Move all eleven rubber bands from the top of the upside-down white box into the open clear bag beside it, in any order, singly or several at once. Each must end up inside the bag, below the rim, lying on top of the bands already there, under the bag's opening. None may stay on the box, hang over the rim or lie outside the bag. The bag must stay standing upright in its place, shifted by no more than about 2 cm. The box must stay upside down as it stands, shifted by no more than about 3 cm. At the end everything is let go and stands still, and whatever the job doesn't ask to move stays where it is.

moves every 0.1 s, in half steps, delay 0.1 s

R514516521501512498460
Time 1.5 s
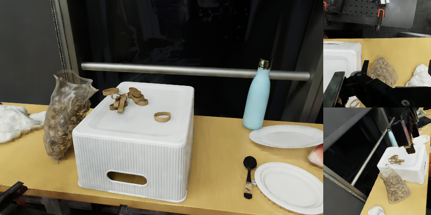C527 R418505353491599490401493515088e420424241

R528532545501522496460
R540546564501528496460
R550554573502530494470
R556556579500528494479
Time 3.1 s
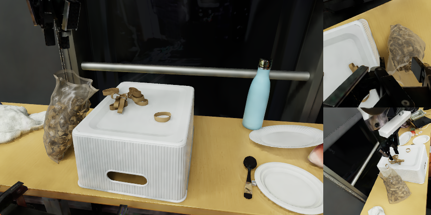C527 R437530384494600496415497552045e427427273

R545534569502520494500
R546538572502520494500
R547540574502522494500
R552544580500524494500
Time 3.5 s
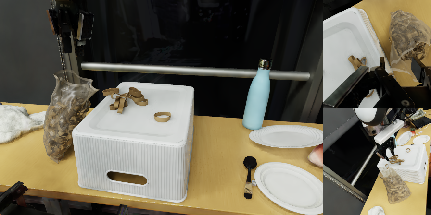C527 R442536393495600497420497560045e430431282

R545536569500520494500
R547544570500522494500
R546550572502522494500
R547552574502524494500
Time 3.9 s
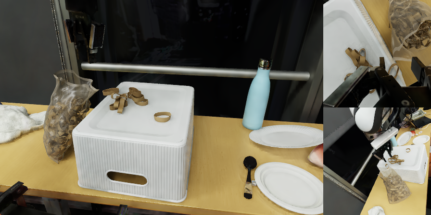C527 R448543401496600498427498568045e432436290

R542544566502520494500
R538542559502518494500
R531538552502516494500
R528534545500514494500
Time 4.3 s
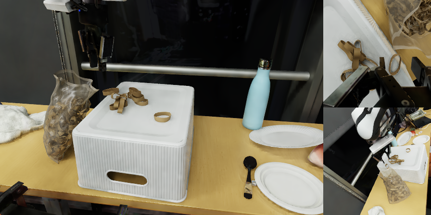C527 R452551407497600499433498574045e434441298

R525530540500514494500
R522524537500512494500
R521518534502510494500
R520514530502508494500
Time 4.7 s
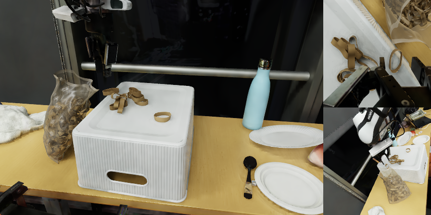C527 R454555411497600499437499578045e435444302

R519512527502508494500
R517512526502508494500
R515512526500506494500
R513510523500506494500
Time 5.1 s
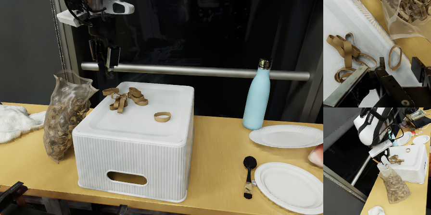C527 R455557413497600500439499579045e436446304

R513506519500504494500
R512502516500504494500
R510498514
R510496514
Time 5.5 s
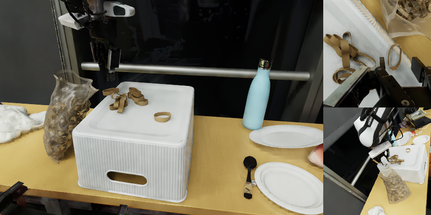C527 R455559413498600499440499580045e436447305

R510496514
R507498511
R504500506
hold
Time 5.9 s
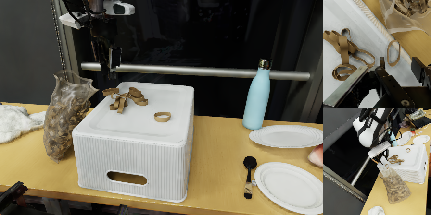C527 R457558415500600500441500580045e436448305

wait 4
R499498496
R499498496
R499498496
hold
hold
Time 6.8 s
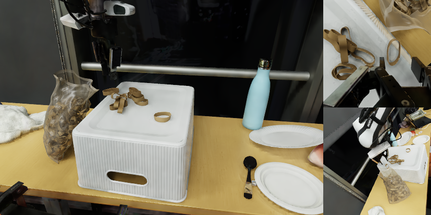C527 R457558415500600500441501581045e436448306

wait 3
R500520500501498503500
R499538502501496503500
R499552502
R499552504502494501500
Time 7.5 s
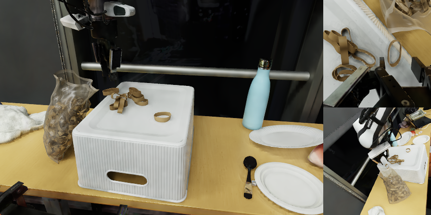C527 R457561414500600498441502581045e436449307

R500550506504494501500
R499544508504494501500
R501538509506494500500
R501534509506496500500
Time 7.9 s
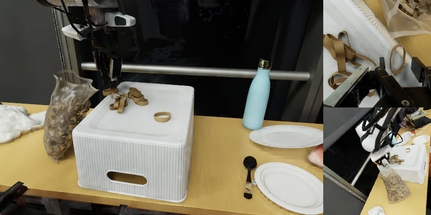C527 R457566414500600497440502580045e436451308

R501530509506496500500
R500528506506496500500
R500528506504496499500
R501528504504496499500
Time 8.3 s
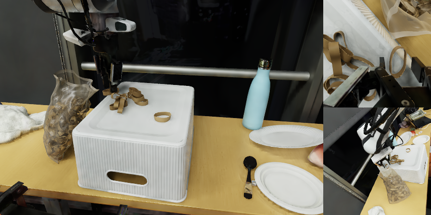C527 R457569415500600498440502580045e436452309

R501522504504496499460
R500518506506496500460
R500512506506496500460
R500510506506496500468
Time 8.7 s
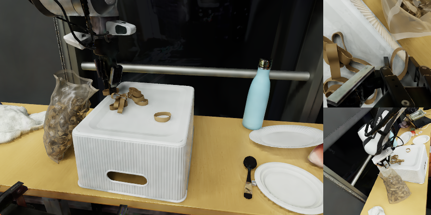C527 R457571415500600498440502580023e437453310

R501510504504496499477
R501510504504496501487
R499510502504496501492
R499510502504498501493
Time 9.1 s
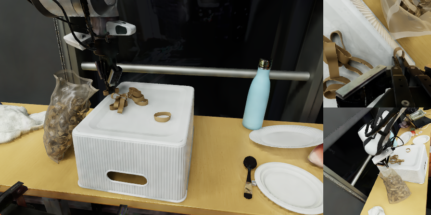C527 R457571415500600499439501580006e437453310

R500508500504498501494
R501508498502500501494
R499506497
R499506496
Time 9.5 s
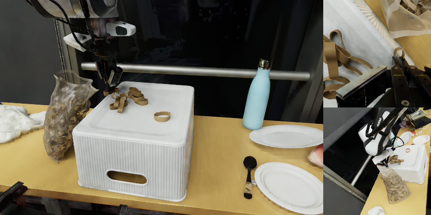C527 R457571416500600500439500579006e437453310

R499506496
R499506496
R499506496
R499506496
R499506496
R499506496
R499506496
R499506496
R499506496
R499506496
R499506496
R499506496
R499506496
R499506496
R499506496
R499492496
R499478496
R499448496
R500420494
R490386491497498501495
R482364486495494503495
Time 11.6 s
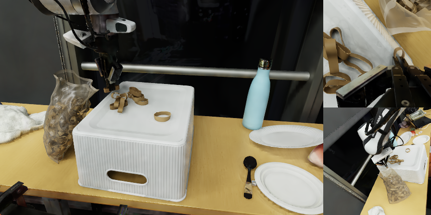C527 R457566417501600502439499579006e436451308

R450370480495492503495
R419386476495490503495
R398420471495490503495
R397448467493492502495
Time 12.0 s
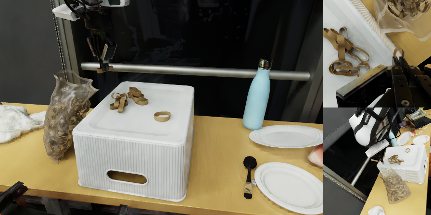C527 R449550417500600503434498575006e433445303

R409468462493496502495
R442478464493500502495
R456478467494502500495
R463476471494502500495
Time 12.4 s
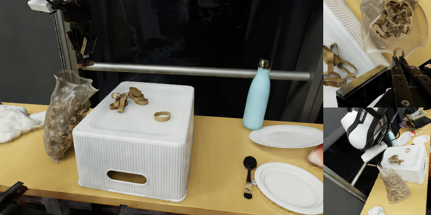C527 R438549415500600502431498572006e430442301

R462474473
R462474475
R466474474
R470474476
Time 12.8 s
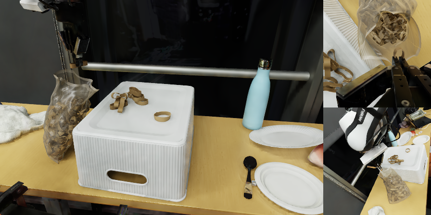C527 R433548414499600501430498571006e429442300

R474476475496504499495
R476476476
R476476477
R481476479
